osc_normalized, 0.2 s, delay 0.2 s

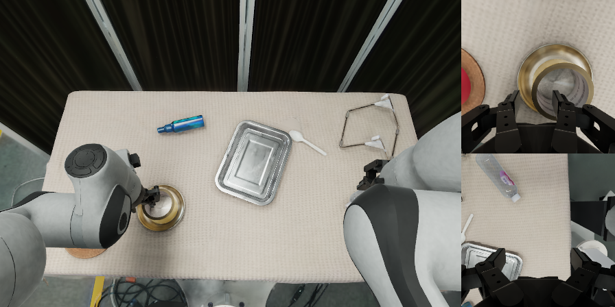R 326 -254 308, -1 0 -100, -100 3 1, 85. L 356 247 87, -1 -1 -100, 35 -94 0, 42. Camera 191 -6 873, 39 3 -92, 6 -100 0

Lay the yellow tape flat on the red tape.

[0.000, 0.000, 0.000, 0.000, 0.000, 0.000, -1.00, -0.002, 0.002, -0.092, -0.001, -0.004, 0.001, 0.02]
